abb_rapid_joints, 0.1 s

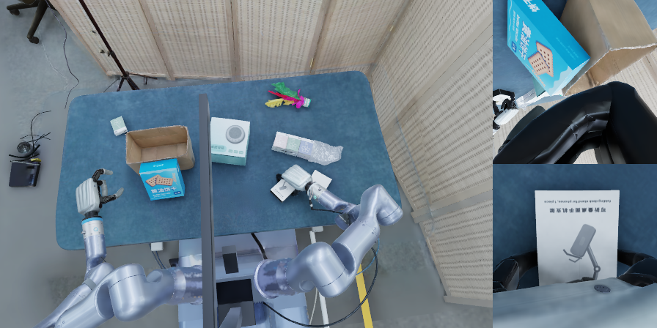R joints 33 -82 -6 -75 -94 54 6, 335 -226 13, -19 25 -95, 78 63 1, 66, tips 1 94 118, -8 151 133, -18 82 83, -34 84 72, -50 83 64. L joints 26 -76 -48 -117 -96 -50 186, 337 379 235, 55 -64 -53, 83 46 31, 55, tips 0 92 120, 17 140 142, 23 81 92, 35 84 69, 52 85 62. Camera 0 -44 1230, 35 -2 -94, -8 -100 -1
T_ROB_R: MoveAbsJ [32.7,-82.0,-5.7,-74.7,-93.7,54.2,6.0], vmax, fine, tool0;
T_ROB_R: g_MoveTo 66.4;
T_ROB_R: Set_thumb [1.3,94.0,118.2];
T_ROB_R: Set_index [-7.8,150.5,133.1];
T_ROB_R: Set_middle [-17.6,82.1,82.7];
T_ROB_R: Set_ring [-33.6,84.0,72.2];
T_ROB_R: Set_little [-50.3,82.8,63.8];
T_ROB_L: MoveAbsJ [25.7,-75.9,-47.9,-116.6,-96.2,-49.8,185.7], vmax, fine, tool0;
T_ROB_L: g_MoveTo 54.7;
T_ROB_L: Set_thumb [-0.4,91.6,120.4];
T_ROB_L: Set_index [17.0,139.8,141.7];
T_ROB_L: Set_middle [22.9,80.7,91.6];
T_ROB_L: Set_ring [35.0,84.4,68.6];
T_ROB_L: Set_little [52.3,85.4,61.6];

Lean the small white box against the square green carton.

T_ROB_R: MoveAbsJ [32.7,-81.8,-5.7,-75.0,-93.4,54.0,5.6], vmax, fine, tool0;
T_ROB_R: g_MoveTo 20.6;
T_ROB_L: g_MoveTo 61.9;
T_ROB_L: Set_thumb [-0.5,92.4,119.6];
T_ROB_L: Set_index [17.1,139.4,141.7];
